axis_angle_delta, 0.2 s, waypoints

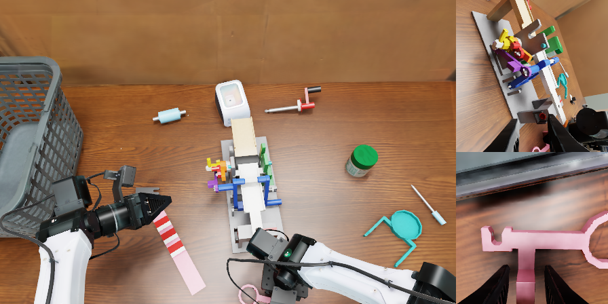R 97 -82 21, -15 6 -99, 23 97 2, 31. L 265 184 196, 44 -80 -40, -25 -54 80, 24. Camera 20 36 866, 48 0 -88, -2 -100 -1

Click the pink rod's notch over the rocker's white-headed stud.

right position: 0.0 -0.2 -0.2; rotation: -0.36 0.54 -0.76 1.3; gripper: 3.2
left position: 0.0 0.0 0.0; rotation: -0.44 0.84 0.30 0.1; gripper: 2.4
